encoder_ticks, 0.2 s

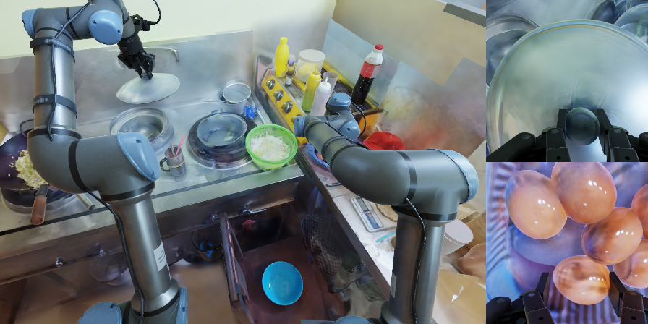R joints -85 -127 -77 -66 90 64, 724 -369 31, 0 0 -100, -86 -51 0, 56. L joints -73 -126 -28 -103 84 25, 772 366 392, 24 -4 -97, -17 -99 0, 30. Camera -72 -43 859, 67 3 -74, 5 -100 0
1084,602,1176,1294,3073,2776,56,1214,615,1725,877,3002,2331,30

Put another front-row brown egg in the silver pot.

1083,600,1175,1298,3073,2783,56,1214,615,1725,877,3002,2331,0
